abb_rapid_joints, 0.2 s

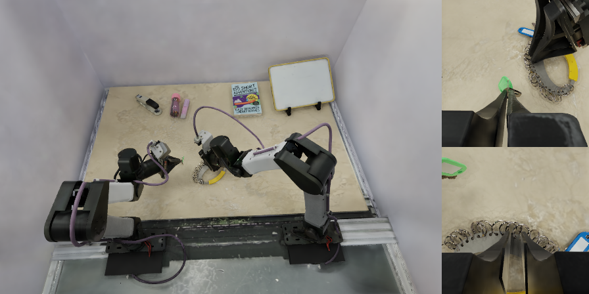R joints 50 111 54 21 1 0, 300 59 29, 51 61 -61, 76 -65 -1, 13. L joints -2 79 11 46 50 17, 279 168 83, 56 -79 -25, -82 -57 0, 2. Camera -149 13 879, 52 -2 -86, -4 -100 -1
T_ROB_R: MoveAbsJ [50.3,110.9,53.6,20.6,0.5,0.5], vmax, fine, tool0;
T_ROB_R: g_MoveTo 13.0;
T_ROB_L: MoveAbsJ [-2.2,79.0,11.4,46.0,50.0,16.8], vmax, fine, tool0;
T_ROB_L: g_MoveTo 1.8;

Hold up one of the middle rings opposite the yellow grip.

T_ROB_R: MoveAbsJ [49.1,109.0,54.1,19.1,-0.4,-0.3], vmax, fine, tool0;
T_ROB_R: g_MoveTo 12.3;
T_ROB_L: g_MoveTo 0.0;
